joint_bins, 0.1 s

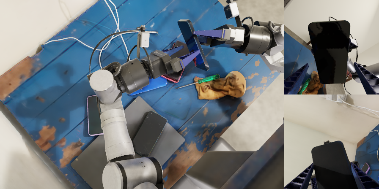R joints 6 -18 -16 -104 -122 59 -111, 393 -183 270, 73 66 19, 34 -10 -93, 80. L joints -58 14 -33 -43 129 77 138, 371 -151 248, -24 -97 1, -58 15 80, 103. Camera 249 159 907, 17 -16 -97, -69 -72 0

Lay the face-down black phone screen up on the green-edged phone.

128 128 128 128 128 128 128 95 128 127 128 128 128 127 128 254
